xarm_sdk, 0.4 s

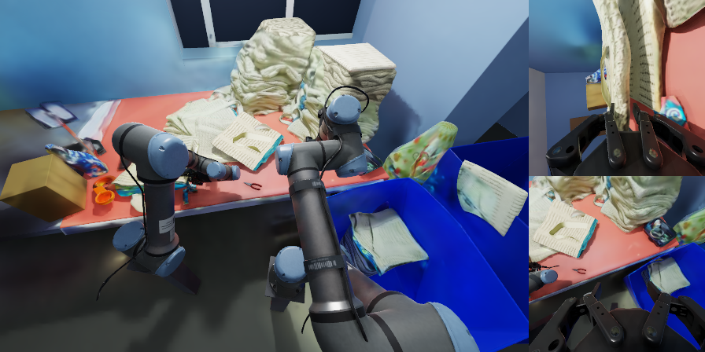R 373 -369 410, 45 -1 -90, 1 -100 2, 87. L 392 302 86, -6 97 -25, 1 -25 -97, 38. Camera -233 -245 980, 62 10 -78, 16 -99 0
right.set_servo_cartesian([373.4, -368.7, 409.8, 178.9, -26.4, 0.9])
right.set_gripper_position(848)
left.set_servo_cartesian([391.8, 301.7, 86.4, -104.2, 0.1, 3.3])
left.set_gripper_position(369)

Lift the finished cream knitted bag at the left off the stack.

left.set_servo_cartesian([391.4, 305.0, 122.9, -99.4, 0.1, 3.3])
left.set_gripper_position(0)
